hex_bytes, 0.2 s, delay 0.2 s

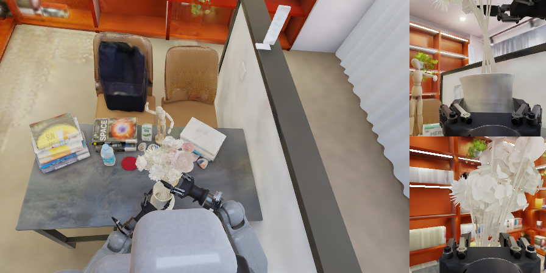R 5 970 399, -89 -1 45, 45 0 89, 51. L 16 1172 397, 61 -26 75, 78 2 -63, 85. Camera 1342, 15 84 52, 99 -17 0

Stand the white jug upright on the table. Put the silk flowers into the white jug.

6AD7FB7FC800800800E2B800800800800800800823
